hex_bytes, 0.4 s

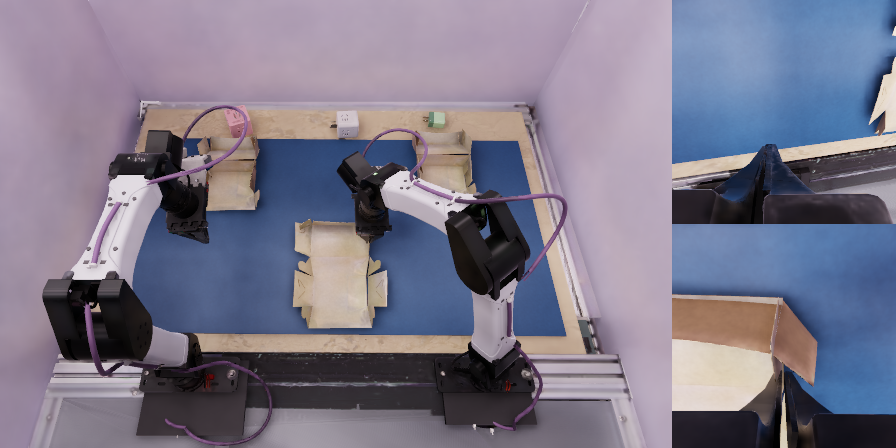R 82 920 475, 0 97 24, 100 -1 3, 2. L -269 800 415, 17 97 20, 99 -17 -1, 0. Camera 959, 0 88 48, 100 0 0

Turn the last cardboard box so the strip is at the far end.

8037FA80380C7F4800955800800800800800800FFF
